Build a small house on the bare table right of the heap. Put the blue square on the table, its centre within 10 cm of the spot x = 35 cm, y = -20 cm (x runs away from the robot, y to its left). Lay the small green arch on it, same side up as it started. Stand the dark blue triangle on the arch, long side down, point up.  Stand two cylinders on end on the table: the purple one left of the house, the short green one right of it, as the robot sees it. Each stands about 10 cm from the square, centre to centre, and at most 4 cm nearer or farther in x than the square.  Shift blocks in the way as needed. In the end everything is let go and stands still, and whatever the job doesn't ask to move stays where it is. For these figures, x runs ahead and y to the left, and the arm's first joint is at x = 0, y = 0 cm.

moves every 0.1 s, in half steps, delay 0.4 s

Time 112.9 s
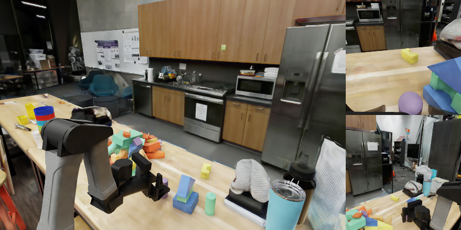C519 R491626404576516563564501423072

R479404471496504497500
R476412467492506498500
R480432465487508502500
R484444468487508502500
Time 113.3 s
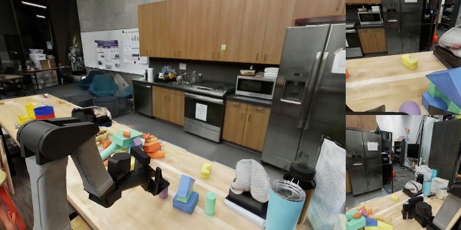C519 R490616404576513564564503423072

R493470472487510502500
R500490478490510500500
R504500482490510500500
R507492485495508497500
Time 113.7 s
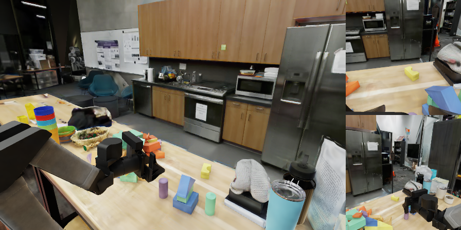C519 R486601401575510566566504425072

R508484489499508496500
R508476491501508494500
R507474493504506493500
R507476497503504495500
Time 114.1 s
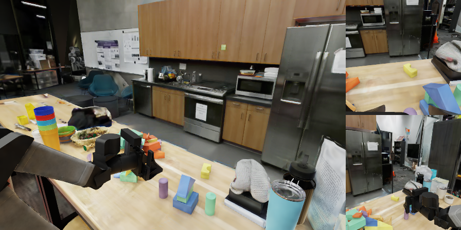C519 R484601399575516564565502424072

R504482499
R502490500
hold
hold
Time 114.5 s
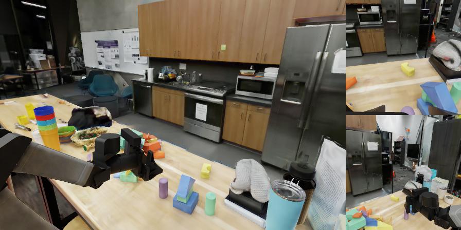C519 R485600398577516562563501422072

R498504500
hold
hold
hold
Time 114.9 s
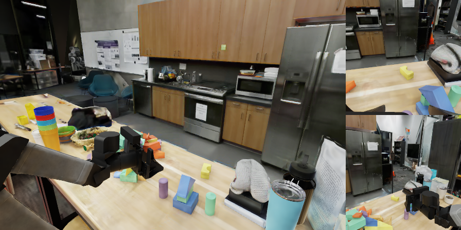C519 R485598398578514561562501422072

hold
hold
hold
hold
